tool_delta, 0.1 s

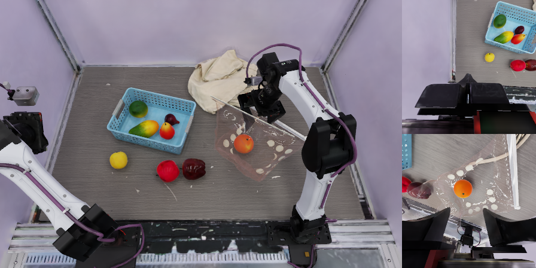R 200 794 524, -22 97 9, 92 18 36, 88. L -422 641 366, -7 73 68, 100 6 5, 0. Camera 943, 0 86 52, 100 0 0

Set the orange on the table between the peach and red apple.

R500494520498498503501 L500500500
